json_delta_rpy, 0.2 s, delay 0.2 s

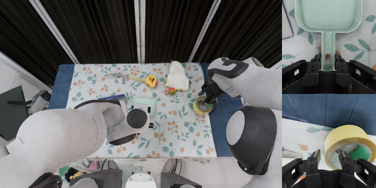R 519 -352 46, -9 37 -93, -97 -23 0, 39. L 342 -8 37, 13 -1 -99, -4 -100 0, 23. Camera 173 -44 871, 39 5 -92, 6 -100 -3

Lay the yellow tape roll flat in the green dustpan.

{"right": {"position": {"x": -0.5, "y": 0.4, "z": 5.1}, "grip": 0.00}, "left": {"grip": 0.00}}
